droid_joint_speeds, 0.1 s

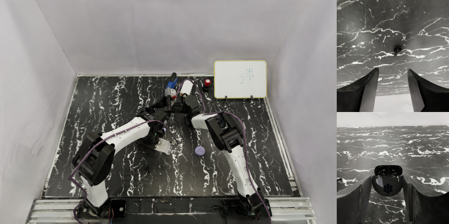R joints 28 144 89 68 -61 12, 437 102 109, 0 99 11, 100 0 0, 49. L joints -38 105 75 -61 -6 73, 279 148 66, 6 9 -99, -93 37 -2, 47. Camera -123 31 975, 53 -1 -84, -1 -100 0

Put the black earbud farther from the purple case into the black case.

[0.00, 0.00, 0.00, 0.00, 0.00, 0.00, 0.58, -0.06, 0.06, -0.06, 0.08, -0.12, -0.04, 0.46]
